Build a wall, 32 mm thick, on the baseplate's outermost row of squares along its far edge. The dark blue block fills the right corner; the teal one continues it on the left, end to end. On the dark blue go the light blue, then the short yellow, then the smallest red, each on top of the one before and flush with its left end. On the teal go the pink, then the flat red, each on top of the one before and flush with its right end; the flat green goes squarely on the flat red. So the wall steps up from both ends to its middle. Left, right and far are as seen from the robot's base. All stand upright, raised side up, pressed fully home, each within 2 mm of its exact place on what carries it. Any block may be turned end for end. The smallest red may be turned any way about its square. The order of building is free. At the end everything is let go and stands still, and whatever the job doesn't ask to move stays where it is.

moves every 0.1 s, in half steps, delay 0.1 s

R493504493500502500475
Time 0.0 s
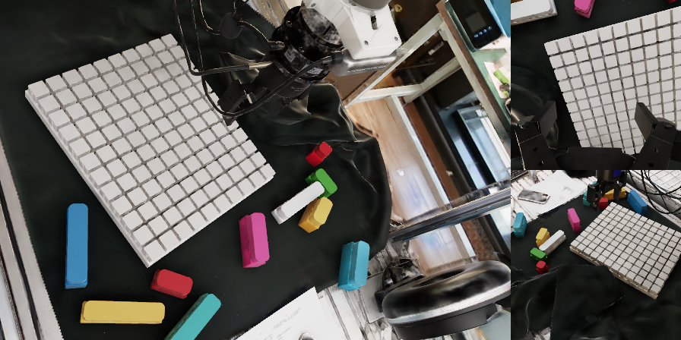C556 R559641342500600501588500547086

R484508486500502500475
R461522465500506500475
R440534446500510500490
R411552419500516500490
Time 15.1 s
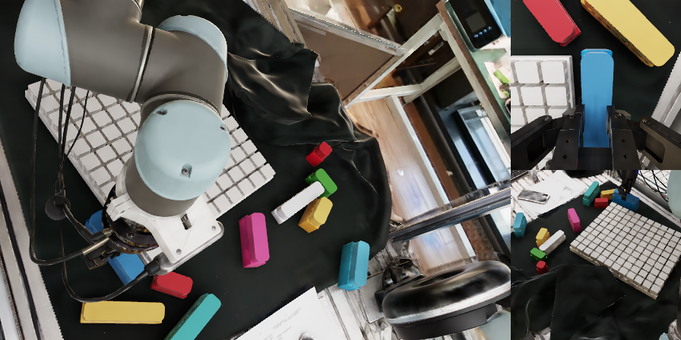C556 R520677291499600501575500567024

R499486498
R499488498
R499490498
R500492500
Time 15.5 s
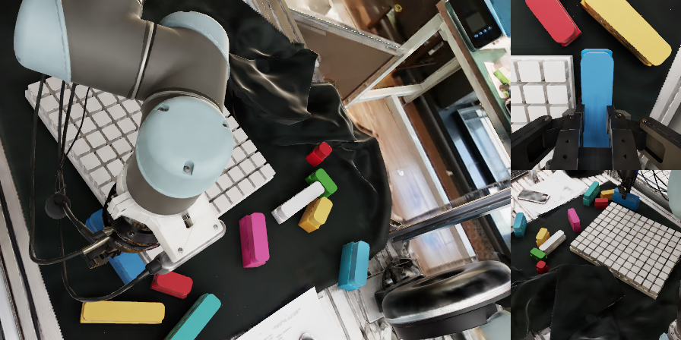C556 R520676291499600501575500567024

R500494500
hold
hold
hold
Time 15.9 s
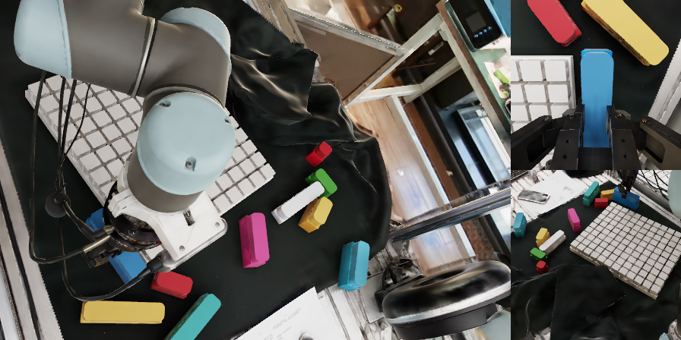C556 R520675291499600500575501567024

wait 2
R503490501500496500490
R504476502500492500490
R519458507500468500490
R531444511500446500490
R548444519500416500490
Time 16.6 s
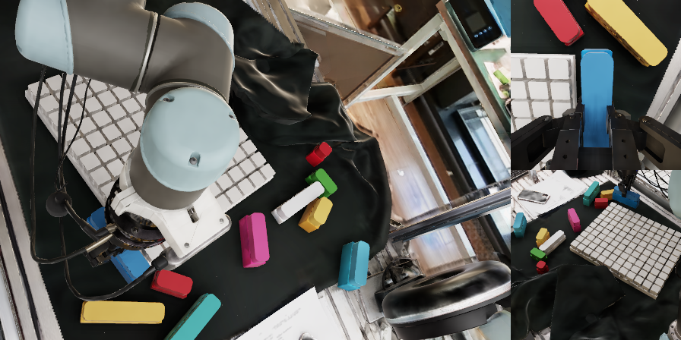C556 R521672291499600500569501572024

R560446523500392500490
R569458527500376500490
R574466531500366500490
R577480532500360500490
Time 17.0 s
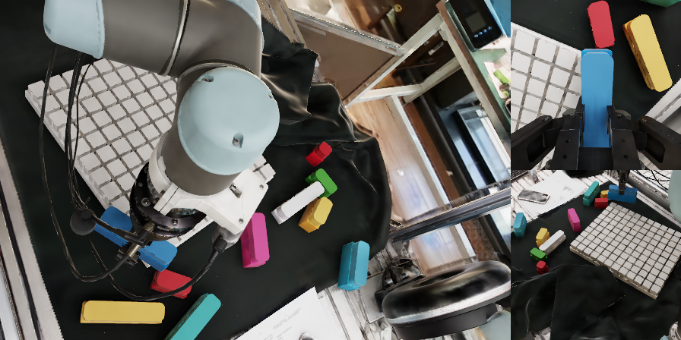C556 R528666294499600500531501595024

R580490532501358502490
R575504533501364502490
R572514530501370502490
R562528527501386502490
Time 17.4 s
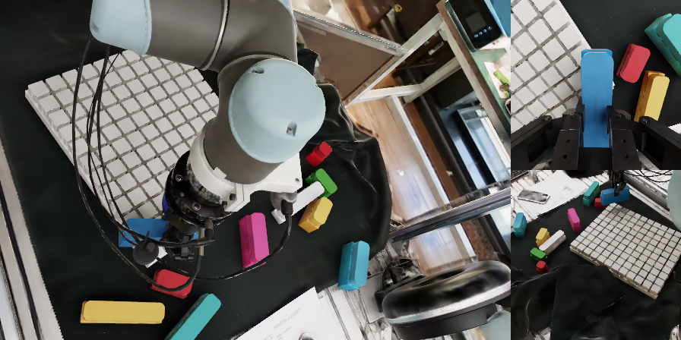C556 R537665298499600499473500596024

R554540522500402500490
R539542516500428500490
R526542512500452500490
R516532506500472500490
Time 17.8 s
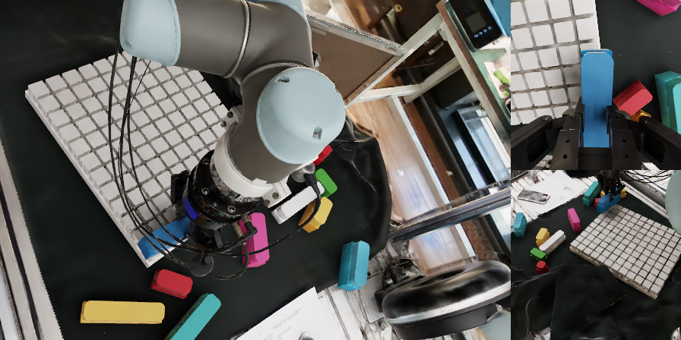C556 R543669300499600499439500579024

R508524505500484500490
R504514502500492500490
R501510502
R501506502
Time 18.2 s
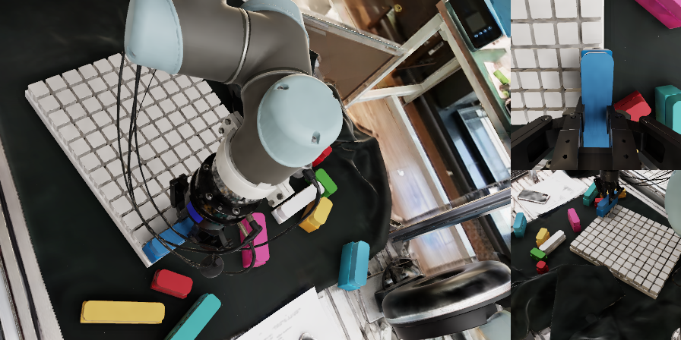C556 R544671300500600499434501575024

R500504500
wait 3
R501504502
R502508506
R502512506
R502516506
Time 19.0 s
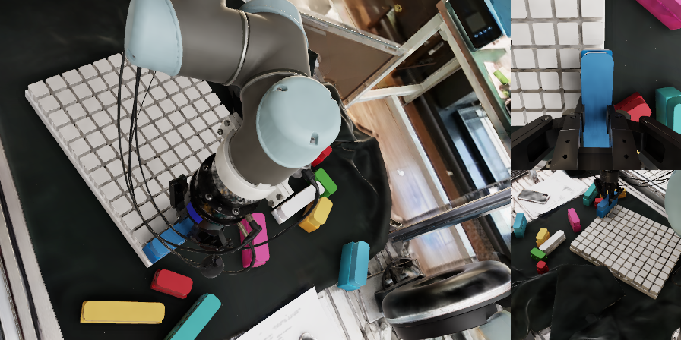C556 R544672301500600499434500575024

R500516504
R499518503
R501516502
R500516500
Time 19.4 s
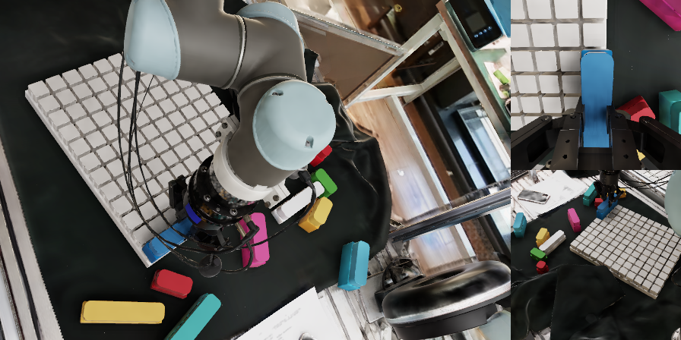C556 R544675301500600499434500575024

R500514500
R500514500
R499512503
R499510503
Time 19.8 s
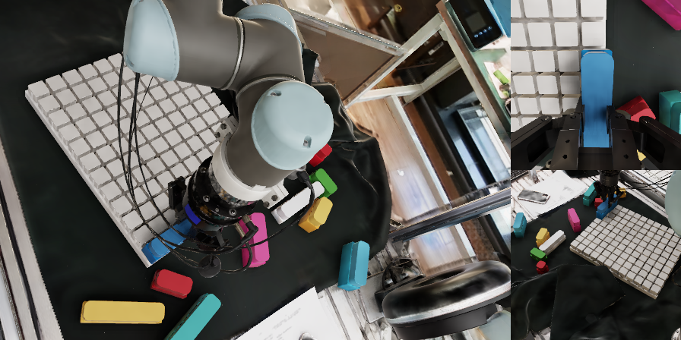C556 R544675301500600498434501575024

R499510503
R499510503
R499510503
R499510503
R499510503
R499510503
R499510503
R499510503
R499510503
R499510503
R499510503
R499510503
R499512503
R499512503
R499512503
R499512503
R499512503
R499512503
R499512503
R499512503
R499512503
R499512503
R499512503
R499512503
R499512503
R499512503
R499512503
R499512503
R499504503
R499494503
R501496502
R501496502500500500490
R502498499
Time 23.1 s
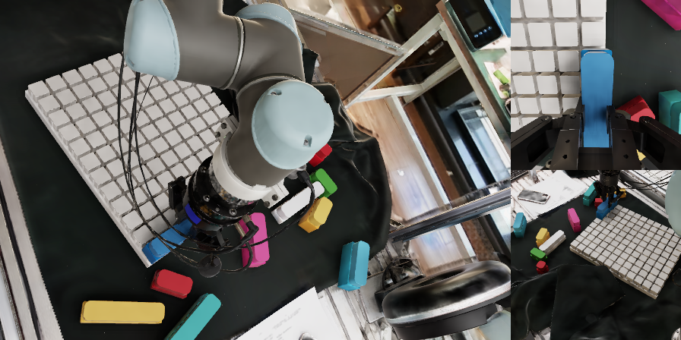C556 R545675301500600498434501575024

hold
R502502499
R502504499
R500508500
R500512500
R500514500
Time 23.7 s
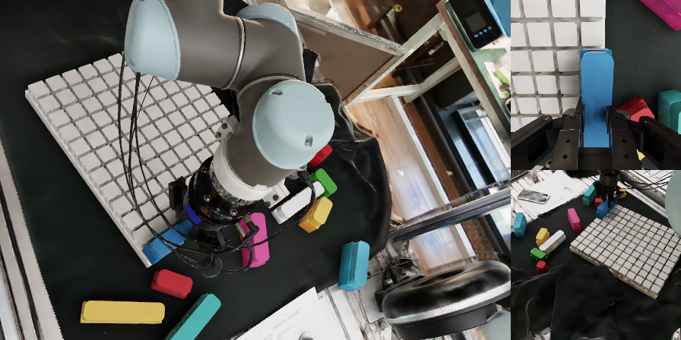C556 R545675301499600498434501575024

R501514502
R501514502
R501514502
R501514502
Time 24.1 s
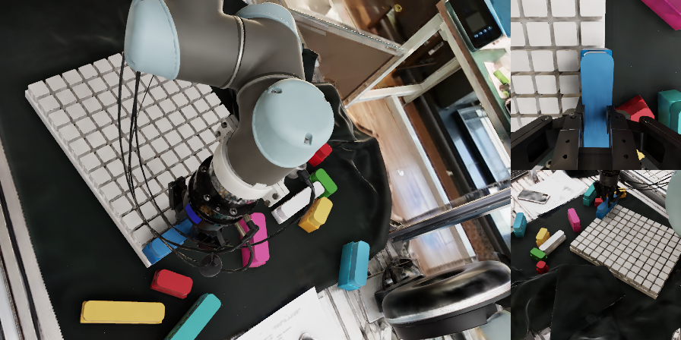C556 R545675301499600497434502575024

R501514502
R501514502
R501514502
R501514502
R501514502
R501514502
R501514502
R501514502
R501514502
R501514502
R501504502
R501494502
R499494503
R498496504500500500490
R496498505
R495498503
R495498503
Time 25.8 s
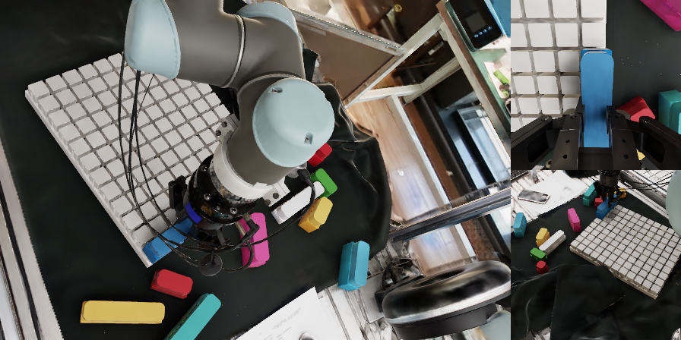C556 R545675301500600498433501575023

R495498503
R497502502
R498504501
R498506501
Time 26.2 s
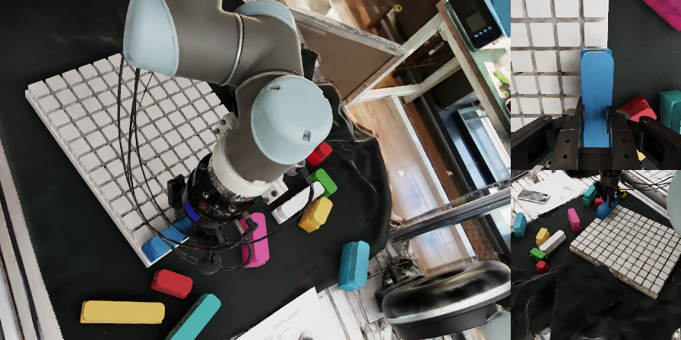C556 R544675301499600497433502575023

R498510501
R498510501
R500510500
R500508500
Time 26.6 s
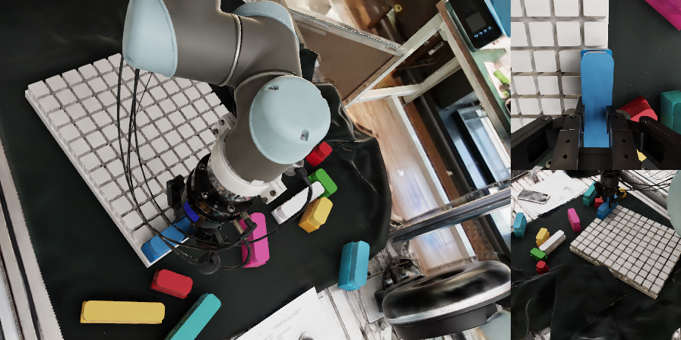C556 R544676301499600497433502575023

R500506500
R500506500
R500504500
R500504500
hold
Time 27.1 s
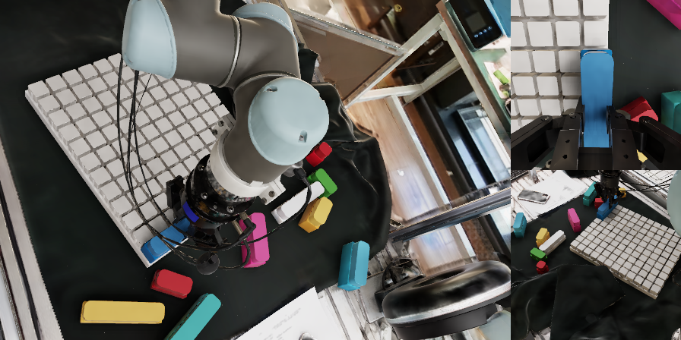C556 R544677301499600497433502575023

R500506500
R500510500
R500514500
R500518500
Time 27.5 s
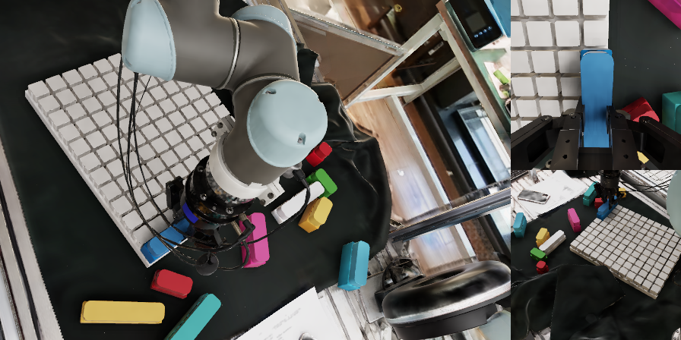C556 R544677301499600497433502575023

R500516500
R500514500
R498510501
R500508500
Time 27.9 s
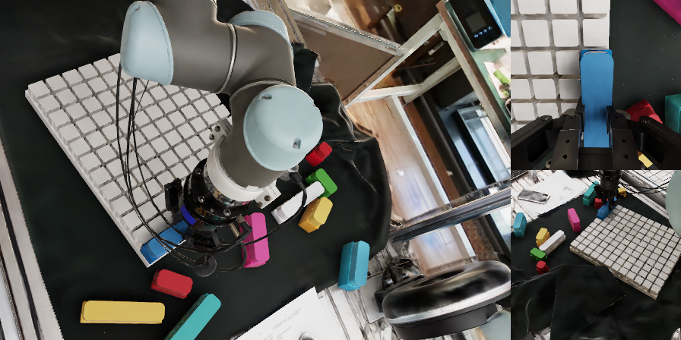C556 R544679301499600498434502575023

R498508501
R498508501
R498508501
R498508501
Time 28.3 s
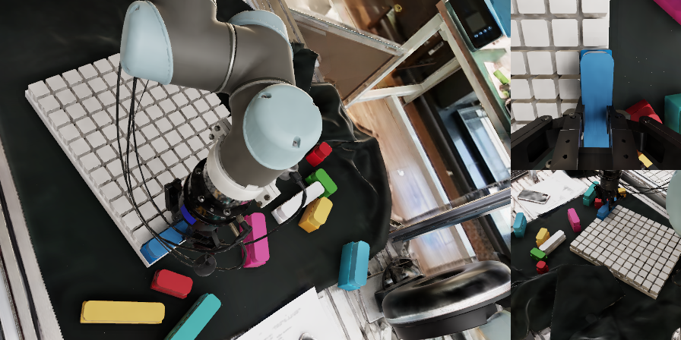C556 R544679301500600497434502575023

R498508501
R498508501
R498508501
R498508501
R498508501
R498508501
R498508501
R498508501
R498508501
R498508501
R498508501
R498504501500500500523
R498500501500500500523
R498500501500500500523
R498500501500500500523
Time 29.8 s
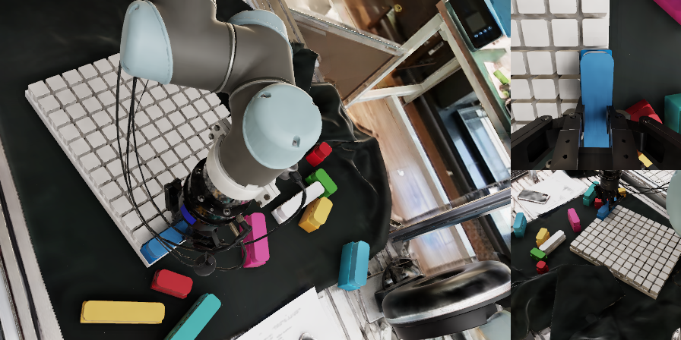C556 R544679301500600497434502575031

R499502503500500500515
hold
hold
hold
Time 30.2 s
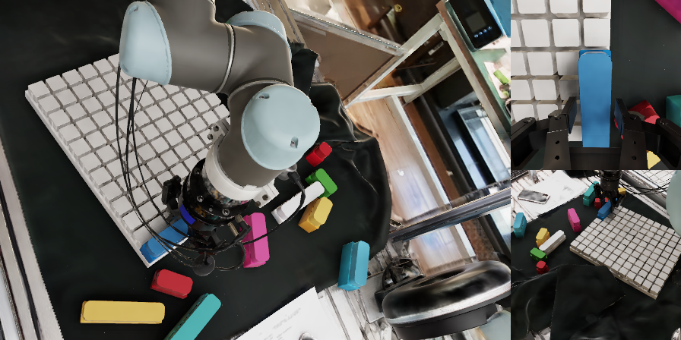C556 R544680302500600497434502575046

R500496500
R500496500
R500496500
hold
hold
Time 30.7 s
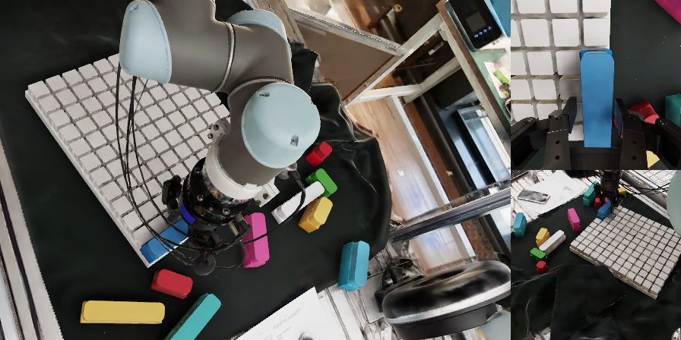C556 R544680302500600497434502575046

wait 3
R500490500
R500478500
R501450494
R503424486
R509424459500496500500
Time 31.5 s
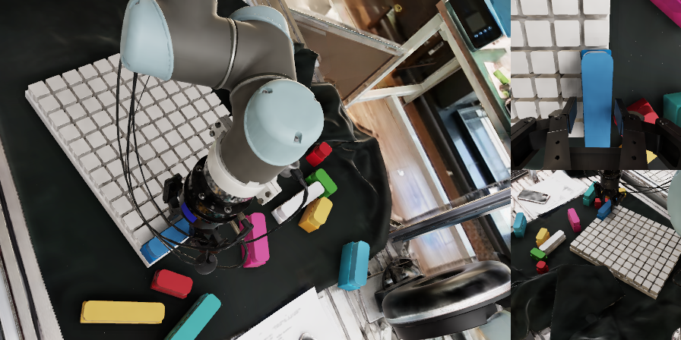C556 R544676301500600497434502575046

R515428431502492499500
R525458394503486501500
R532484364503482501500
R535508347503482501500
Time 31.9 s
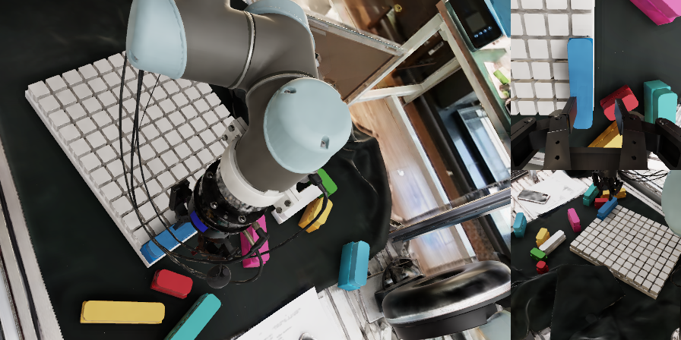C556 R546668292500600497431502572046

R538526340503480501500
R535536354503482501500
R531542371503484501500
R526542396503486501500
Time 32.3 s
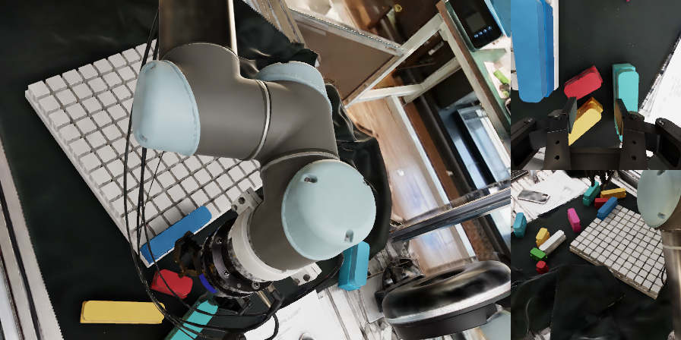C556 R550670273500600498425501567046

R520540416503490501500
R513538442502492499500
R509538461
R505530478
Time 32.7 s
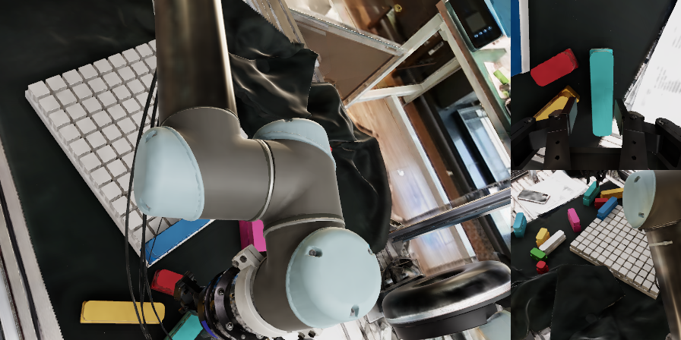C556 R552674264500600499423501563046

R504522488
R501514494
R502510496
R501508497
